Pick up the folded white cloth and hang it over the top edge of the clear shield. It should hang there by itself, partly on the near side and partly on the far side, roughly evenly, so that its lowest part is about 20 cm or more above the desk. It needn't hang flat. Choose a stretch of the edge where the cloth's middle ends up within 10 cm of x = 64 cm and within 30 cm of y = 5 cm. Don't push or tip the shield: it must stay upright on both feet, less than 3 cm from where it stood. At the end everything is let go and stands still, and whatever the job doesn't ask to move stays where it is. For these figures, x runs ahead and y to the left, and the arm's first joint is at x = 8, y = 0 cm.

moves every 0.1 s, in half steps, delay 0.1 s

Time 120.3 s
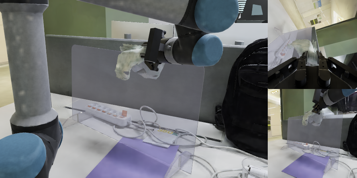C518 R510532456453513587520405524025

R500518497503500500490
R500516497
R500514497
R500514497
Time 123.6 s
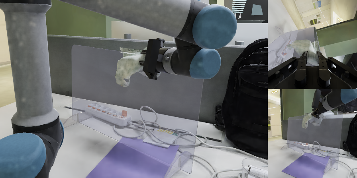C518 R509539454453511588519404522025

R495504496
R494504498
R494504498
R494504498
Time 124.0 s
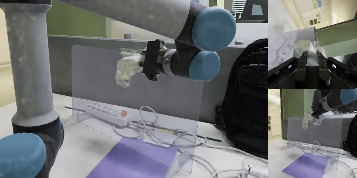C518 R508539454453511588519404521025

R494502498
R497500497
R497498497
R497498497
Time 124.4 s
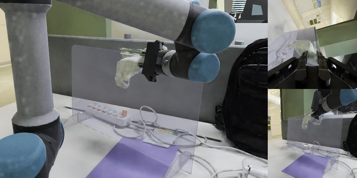C518 R508540453453510588519404521025

R497496500
R497496500
hold
hold
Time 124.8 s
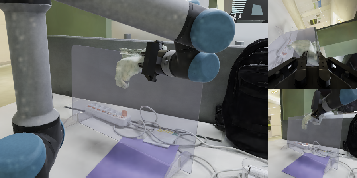C518 R508540453453510588518404521025

hold
hold
hold
hold
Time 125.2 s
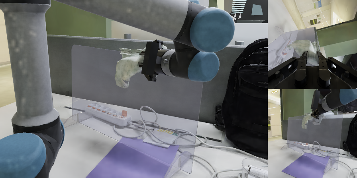C518 R508540453453511588518404521025

hold
R500502500
hold
R500504500500498500514
R500504500
R498506499500500500506
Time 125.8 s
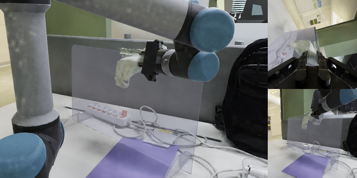C518 R508540453453511588518404521025

R501506498500500500506
R501506498500500500507
R501506498500500500495
R501506498
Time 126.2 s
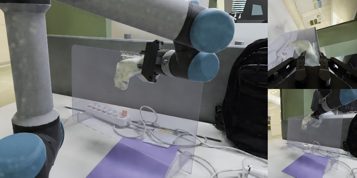C518 R508540453453511588517404521032

R501506498500500500507
R501506498500500500508
R501504498500500500507
R501504498500500500507
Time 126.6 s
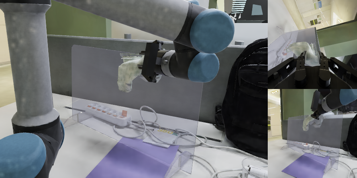C518 R507540453453511588517404521035

hold
hold
hold
hold
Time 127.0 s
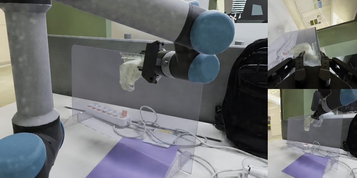C518 R508541453453511588517404521040

hold
hold
hold
hold
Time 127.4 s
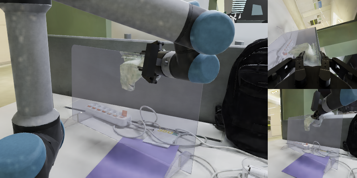C518 R508541453453511588517404521040

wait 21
R501498498
R503498497
R502498494
R502498494
R504500493
R504500493
R505500491
